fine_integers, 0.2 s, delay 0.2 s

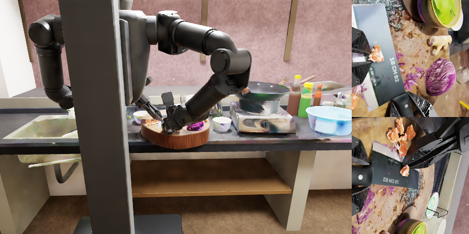R 178 -230 92, 89 8 -46, 19 -96 20, 34. L 284 -179 96, -20 -70 -69, -96 28 0, 11. Camera -950 -219 518, 95 -3 -32, -4 -100 0
17811,-23045,9174,25922,4043,15968,3408,28376,-17885,9583,14556,-19325,6225,1088

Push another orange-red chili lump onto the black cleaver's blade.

17797,-23060,9175,25927,4045,15956,0,28544,-17533,9582,14613,-19375,6180,1121
